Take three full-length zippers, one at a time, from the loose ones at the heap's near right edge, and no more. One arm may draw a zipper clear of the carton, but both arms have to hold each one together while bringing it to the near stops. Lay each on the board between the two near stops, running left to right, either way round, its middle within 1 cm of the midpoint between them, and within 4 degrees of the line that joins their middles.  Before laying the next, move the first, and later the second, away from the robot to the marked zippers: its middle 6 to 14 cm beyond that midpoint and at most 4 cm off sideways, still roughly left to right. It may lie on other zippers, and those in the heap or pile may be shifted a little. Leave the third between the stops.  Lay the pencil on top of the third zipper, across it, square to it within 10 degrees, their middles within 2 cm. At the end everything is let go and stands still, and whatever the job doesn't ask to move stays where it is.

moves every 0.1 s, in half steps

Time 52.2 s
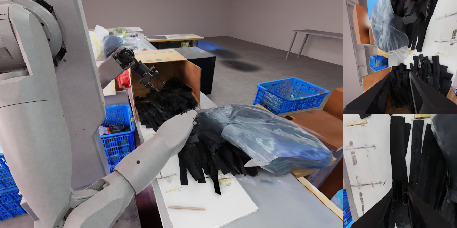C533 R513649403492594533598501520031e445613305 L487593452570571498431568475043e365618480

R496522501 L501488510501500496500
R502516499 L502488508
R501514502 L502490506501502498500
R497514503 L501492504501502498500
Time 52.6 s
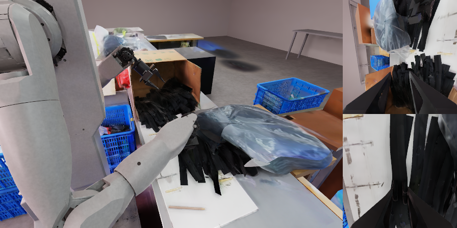C533 R513653403492594533598501521031e445614305 L487591453572570498432569475043e365617481

R497514503 L502490506
R495514505 L502490506501500496500e500494516
R497508503 L503494503e500494516
R497502505
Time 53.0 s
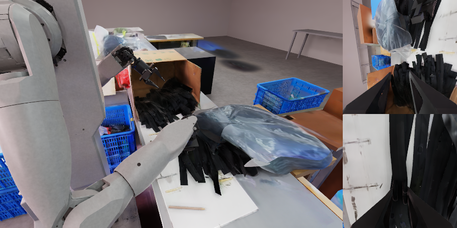C533 R513655403492594533598501520031e444614306 L487590455573569499433570476043e364616483

R497500503
R497498503 L501498498
R497498503
R497498503
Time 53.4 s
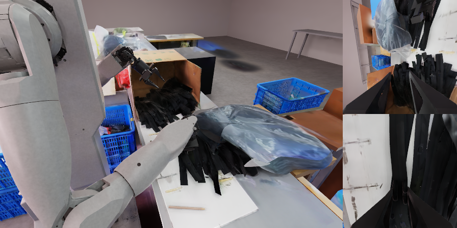C533 R513655403492594533598501521031e444614306 L487590455573569499433570476043e364616484

R497500503
R497500503
hold
hold
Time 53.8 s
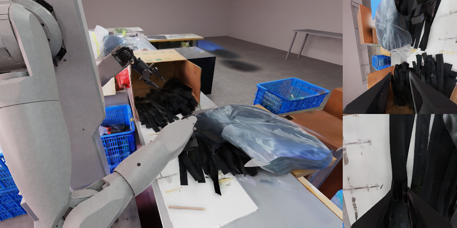C533 R513655403492594533598501521031e444614306 L487590455573568499433570476043e364616484

hold
hold
R500498500500502500514
R500498500500502500513
R500496500500502500512
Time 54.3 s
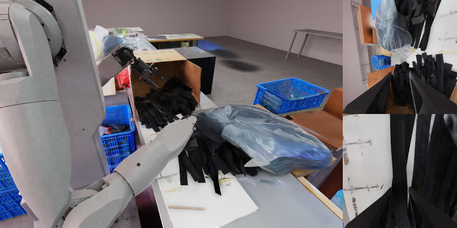C533 R513655403492594533598501521039e444614306 L487590455573568499433570476043e364616484

R502494499
R499460504
R496428507
R481442530503494497500
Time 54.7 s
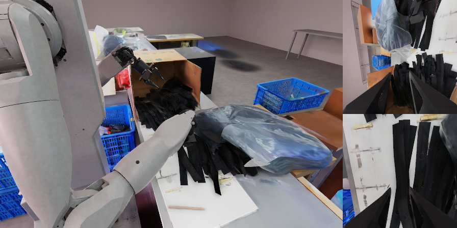C533 R510647405490594534598502522041e445614306 L487590455573568498433570476043e364616484

R476472548503490495500
R463498554502488499500e513502519
R450504561503488503500e508506523
R461498556504490501500
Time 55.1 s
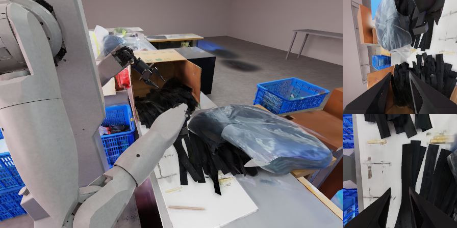C533 R501647415486593534595503531041e447614309 L487590455573568498433570476043e364616484

R471496555504492499500
R466498559504490499500
R456502561504488499500
R462504558502490499500
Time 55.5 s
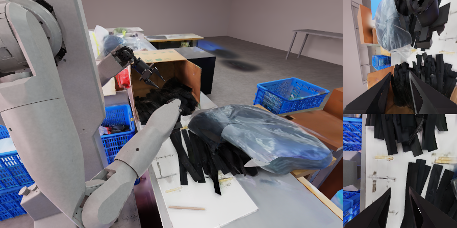C533 R493647427484592536593502537041e447616316 L487590455573568498433570476043e364616484

R462504558502488499500
R464502557504488499500
R467500554504490499500
R480502534502494499500e509502518
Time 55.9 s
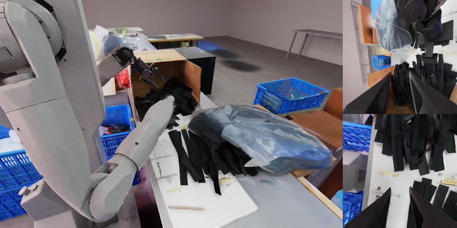C533 R485648437481591536590501545041e447618322 L487590455573568498433570476043e364616484

R487502528502494499500e510500516
R490500523
R488502524499496498500
R486500525502496499500
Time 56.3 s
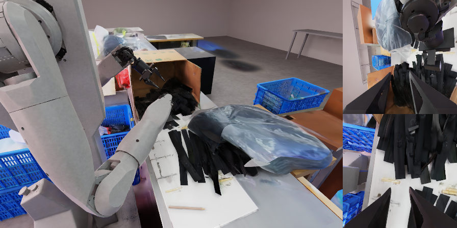C533 R481648442479591536588501548041e448618325 L487590455573568498433570476043e364616484

R489500520
R493502514500498500500
R495502512499496498500
R495502512
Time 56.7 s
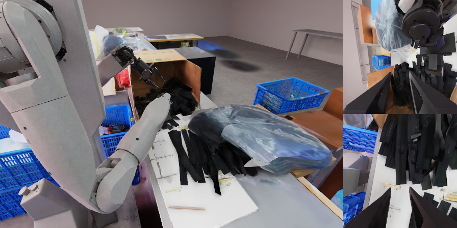C533 R479648445478591536587501549041e447619328 L487590455573568498433570476043e364616484

R495500514
R497502511500498500500
R500502506
hold
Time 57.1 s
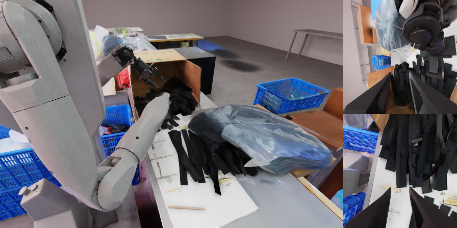C533 R478648446478590536586501550041e447619329 L487590455573568498433570476043e364616484

hold
hold
R502506501
R501512504499498498500
R499516504
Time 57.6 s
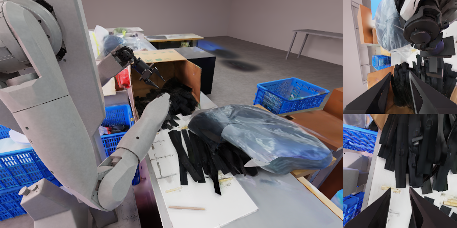C533 R479649446478591536586501551041e447619329 L487590455573568498433570476043e364616484

R500514506500496500500
R502514506
R502516506
R499514504500498500500
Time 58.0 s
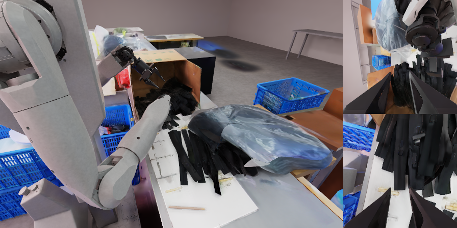C533 R479653447478591536585500552041e447619330 L487590455573568498433570476043e364616484

R497514503
R498514501
R498516501
R498516501
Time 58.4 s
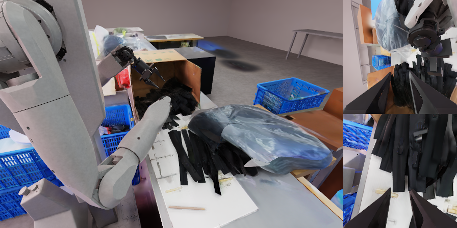C533 R480655448478591535585500553041e447619331 L487590455573568498433570476043e364616484

R498516501
R496512501
R498512499
R498510501
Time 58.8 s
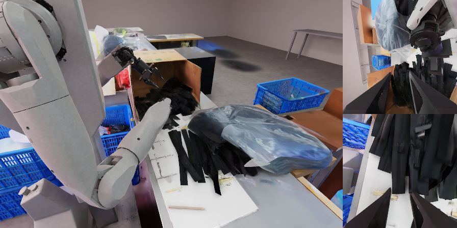C533 R480657448478591535585500553041e446620331 L487590455573568498433570476043e364616484

R498512499
R498512501
R500500500
hold
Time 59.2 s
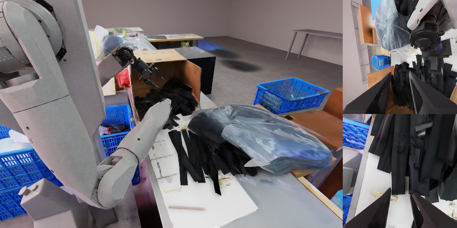C533 R480658448478591536585500553042e446620331 L487590455573568498433570476043e364616484

hold
hold
R500502500500500500460
R500500500500500500460
R500502500500500500470
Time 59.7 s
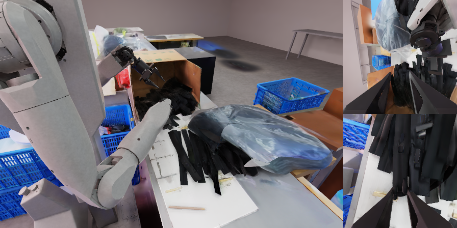C533 R479658448477591536585500553030e446620331 L487590455573568498433570476043e364616484

R500502500500500500470
R500500500500500500470
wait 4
R504492493
R509484487
R522476467499504498490
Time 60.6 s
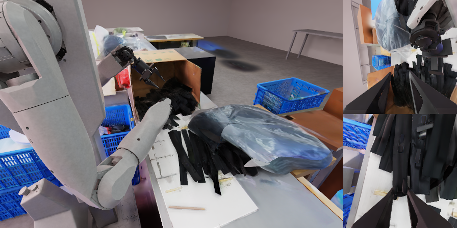C533 R480656447477591536584500554030e446619330 L487590455573568498433570476043e364616484

R533474446
R529482455
R524488450496504499490 L501522481498500509500
R520484443496504499490e518484450 L501544465496500516500
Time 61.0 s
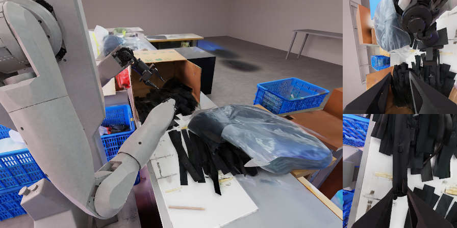C533 R485653438479591535586500552030e449617322 L486592452571571497431568475043e365616483

R521482439496506501490e518480443 L504550460494500516500
R530490428495508497490 L505552464494498516500
R526490429495508497490 L503556458494500518500
R512490430496506499490 L504558453493500520500
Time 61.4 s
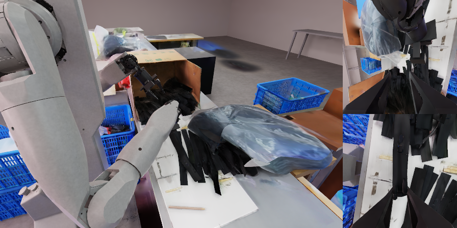C533 R491650425483592534588499548030e450614312 L487604443561579494423558473043e368618478

R506496455 L505536472495498512500
R504498453496504501490 L505534474497498511500e509512464
R510494445498506499490 L503548466496500516500e509514456
R515490432498508499490 L503562449491500521500
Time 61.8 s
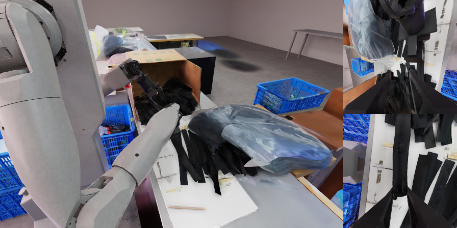C533 R492649415484593533589499545030e449612304 L488612436553584492418549471043e371621472

R511498447496506499490e504478453 L500544463493500514500
R506504453496504499490e503478456 L500542475495500514500
R510504445496504499490 L500554477494500516500
R517504433498506499490 L500572471494500522500e505510455
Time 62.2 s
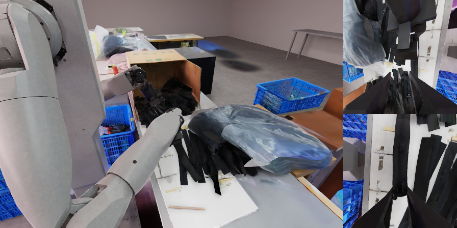C533 R495650405486594531591500542030e448608295 L488622431544589489413539469043e372622467

R509506450 L497548474494500516500e501508458
R504514451498502501490 L495546481493500514500
R505514451500500500490 L491562488493500519500
R511516441498502499490 L490578494494500522500
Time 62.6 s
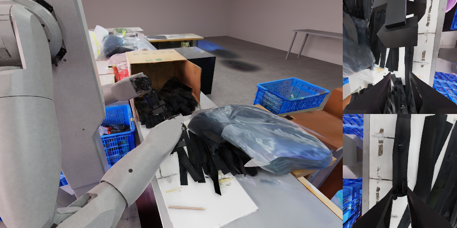C533 R497652395487594530592500539030e445605288 L487633427534593484410527467043e373623462

R507514450 L493558496494500518500
R503512464 L492542494495500514500
R504510470500500500490 L495536495495500512500
R506510467 L495538497497500511500
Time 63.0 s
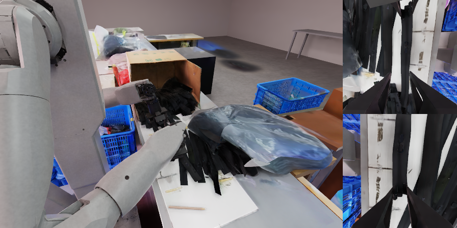C533 R499654389488595530592500538030e443602284 L487640426526595482408519466043e373623460

R504510470 L495534497496500509500
R504506478498502501490 L495526497496500507500
R504504482 L496522499498502507500
R504502484 L494520500500502506500e503498512
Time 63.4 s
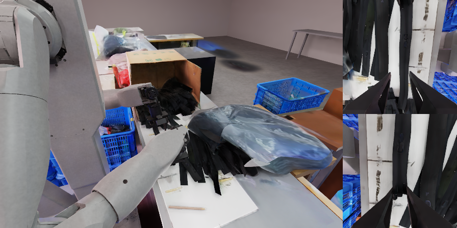C533 R500656384488595529593500537030e442601281 L486646425520596479407513466043e373624459

R504504484 L496518499500500506500e504498514
R502504485 L496516501500500506500
R503502487 L499518504
R502502491 L499512504
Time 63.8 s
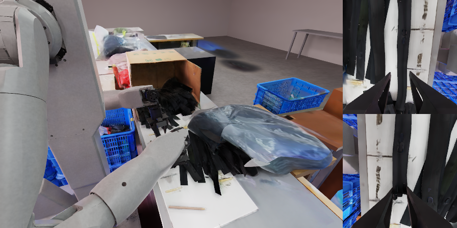C533 R500657381488595528593501537030e441600279 L485649425517596479406509466043e374623460

R503500495 L497506503
L499502502
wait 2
L499502502
hold
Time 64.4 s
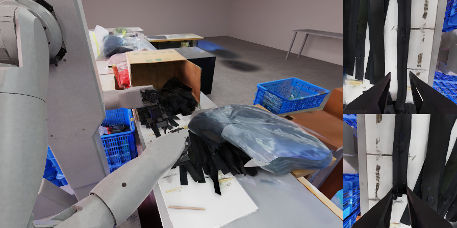C533 R500657381488595529593500537030e441600279 L485649425517596479406509466043e374623460

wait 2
L498508501497500505500
L496514501496500507500
L496516501496500509500
L498514501496500509500
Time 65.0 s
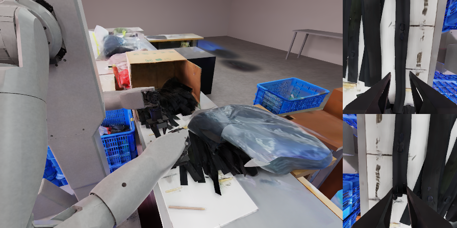C533 R500657381488595529593500537030e441600279 L484652425512596477406504466043e375623460

L500512500496500509500e515498519
L502512499496500507500e516496521
L502512501
L502514506
